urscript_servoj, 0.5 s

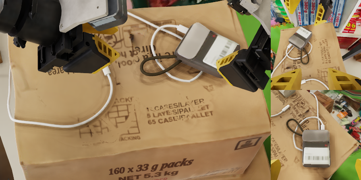R joints -10 106 66 -31 -45 -64, 396 -113 88, 35 65 -67, 88 -48 -1, 92. L joints 5 105 84 -71 49 91, 345 65 172, 5 -76 -65, -100 -8 1, 30. Camera -12 4 851, 39 4 -92, 1 -100 -4
servoj([-0.1752, 1.8582, 1.1508, -0.5392, -0.7812, -1.1114]) # right
rq_move(2) # right
servoj([0.0927, 1.8400, 1.4719, -1.2334, 0.8628, 1.5901]) # left
rq_move(173) # left

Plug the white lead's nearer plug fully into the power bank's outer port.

servoj([-0.1751, 1.8506, 1.1412, -0.5275, -0.8053, -1.1065]) # right
rq_move(0) # right
servoj([0.0927, 1.8400, 1.4719, -1.2323, 0.8628, 1.5901]) # left
rq_move(172) # left
